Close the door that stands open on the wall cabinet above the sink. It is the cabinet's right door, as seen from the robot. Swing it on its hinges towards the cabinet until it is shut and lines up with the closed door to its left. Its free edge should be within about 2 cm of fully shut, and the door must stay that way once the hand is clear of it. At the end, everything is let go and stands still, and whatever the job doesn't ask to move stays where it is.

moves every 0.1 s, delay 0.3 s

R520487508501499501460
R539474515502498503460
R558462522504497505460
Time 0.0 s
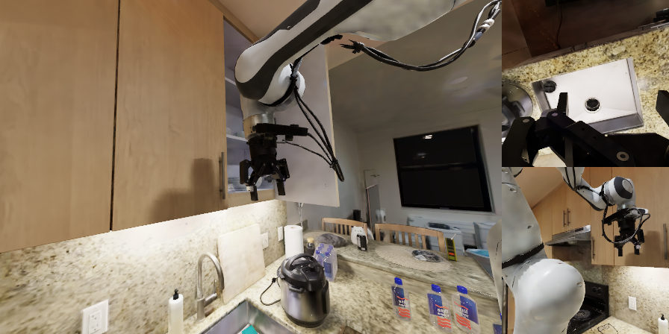C495 R511513359509600498415507447087e590445274

R569453523505496506460
R572450521506495506460
R571450519506494506460
R569452520506494506460
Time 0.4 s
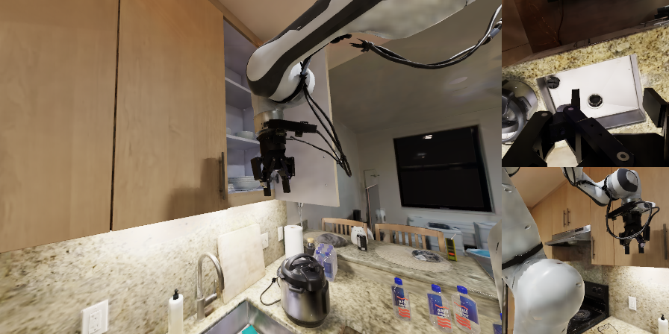C495 R522506366505600501416505446057e593447271

R568453521506494506461
R567454524506494506470
R566454525506493506480
R565454527506493506488
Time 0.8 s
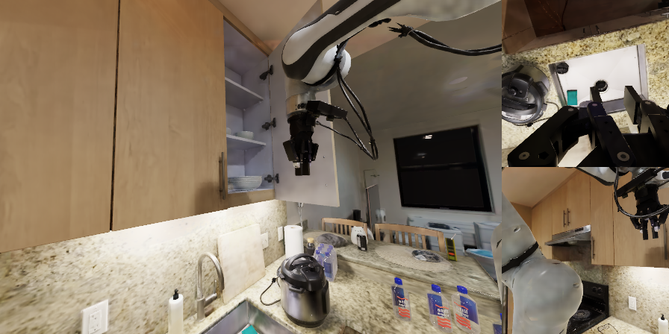C495 R543492373497600508418502443020e600450265

R565454528506493506500
R564453530507493507500
R563453532507493507500
R561453536507492507500
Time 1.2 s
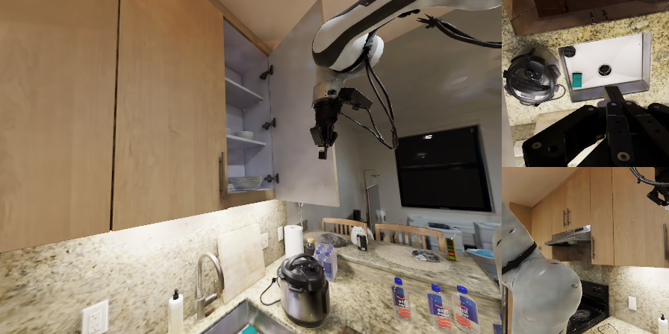C495 R562480381488598514421499438000e605452264

R557453539507491508500
R546462539506491508500
R538471538505492508500
R532478536505492508500
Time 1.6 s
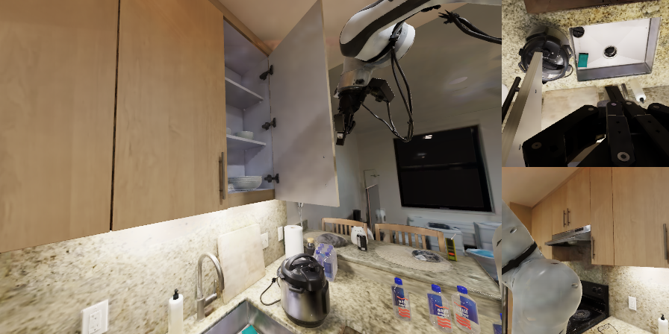C495 R582467391478595523425499434000e607452267

R521484528504493505500
R520487530505493506500
R520489534507492507500
R524491540508492509500
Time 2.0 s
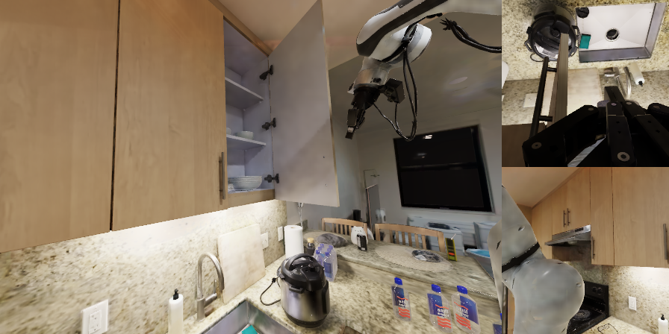C495 R594461401469591527430497429000e609450274

R521492536508494508500
R519492539509493509500
R515490543511492510500
R514490544511492510500
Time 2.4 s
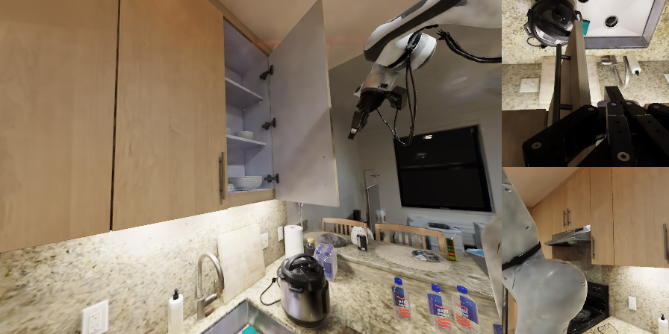C495 R601461409460587529435495425000e610450281

R510490548513491512500
R504490551515489514500
R501489540512492510500
R492490536513491512500
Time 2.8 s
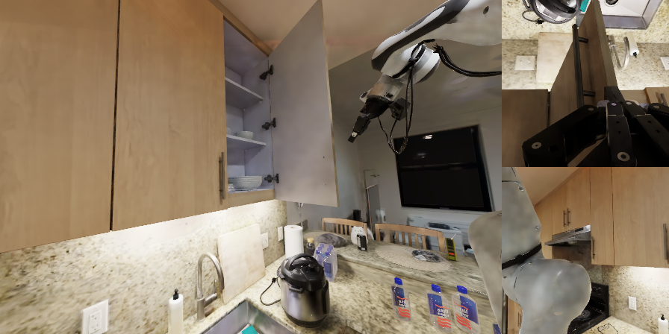C495 R606461420448578533441495419000e613450289

R484488533514490514500
R473488528513491512500
R465490523510493510500
R458491511506496507500
